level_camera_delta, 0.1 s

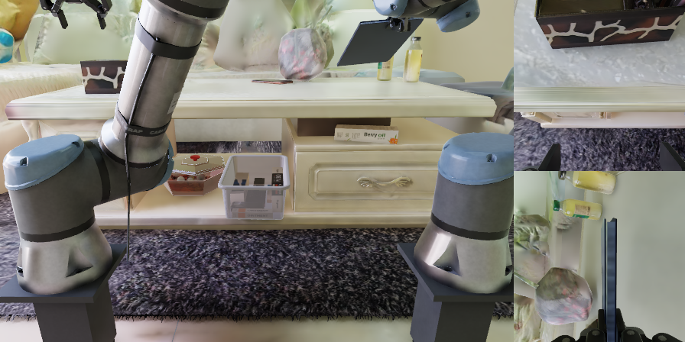R 366 -55 1071, -1 44 90, 10 89 -44, 10. L -409 -44 926, -3 88 48, 100 3 1, 88. Camera 277, 0 33 94, 100 1 0

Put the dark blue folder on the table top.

R420564529512504502490
